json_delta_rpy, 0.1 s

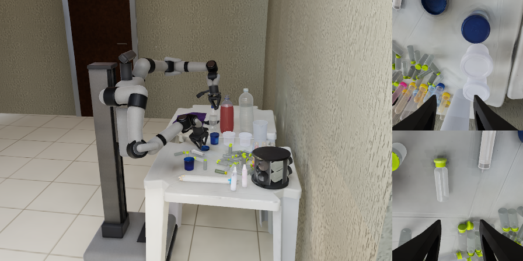R 382 6 98, 19 23 -95, 50 81 30, 39. L 448 267 241, 16 -19 -97, 13 98 -17, 37. Camera 515 -1759 832, -9 94 -34, 100 9 0

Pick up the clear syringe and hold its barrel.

{"right": {"position": {"x": -4.2, "y": 13.7, "z": -3.7}, "rotation": {"roll": -1.4, "pitch": 2.1, "yaw": -0.7}, "grip": 0.41}, "left": {"position": {"x": -4.2, "y": -1.0, "z": -2.2}, "rotation": {"roll": 1.9, "pitch": 1.2, "yaw": 1.3}, "grip": 0.40}}
